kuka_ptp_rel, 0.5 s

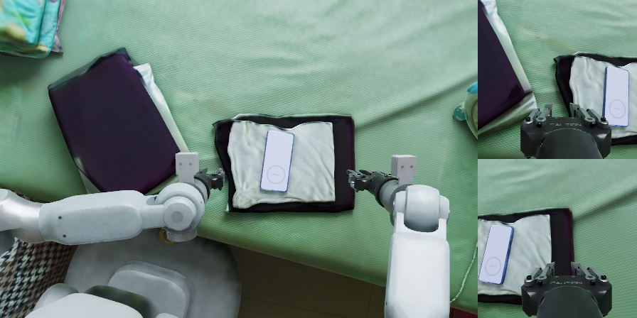R joints -24 33 -31 59 56 -41 -29, 467 -439 76, 20 23 -95, 27 -95 -18, 34. L joints 32 -81 42 -86 -103 1 -77, 371 -94 85, 29 -8 -95, 28 -95 17, 35. Camera 371 -163 1208, 4 1 -100, 28 -96 0

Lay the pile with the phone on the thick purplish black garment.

R: PTP_REL {A1 2.22, A2 4.70, A3 -1.88, A4 -8.19, A5 -2.81, A6 2.59, A7 -3.04}
R: GRIP(34.5)
L: PTP_REL {A1 -0.48, A2 -1.08, A3 0.36, A4 5.36, A5 0.08, A6 1.13, A7 4.33}
L: GRIP(33.7)
